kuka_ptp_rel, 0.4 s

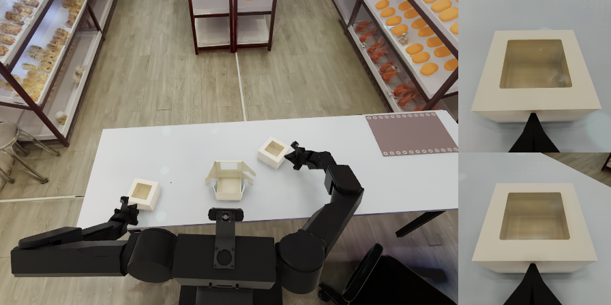R joints -65 37 92 -37 -58 48 -8, 597 -269 72, 46 68 -56, 83 -56 0, 0. L joints -16 -84 -40 107 77 16 18, 304 440 70, 82 -13 -56, -16 -99 0, 0. Camera -176 -31 1240, 56 4 -83, 4 -100 -2

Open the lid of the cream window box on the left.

R: PTP_REL {A1 -0.13, A2 0.05, A3 -0.03, A4 -0.50, A5 -0.37, A6 -0.29, A7 0.51}
L: PTP_REL {A1 0.07, A2 -0.25, A3 0.16, A4 0.10, A5 0.30, A6 -0.22, A7 -0.03}
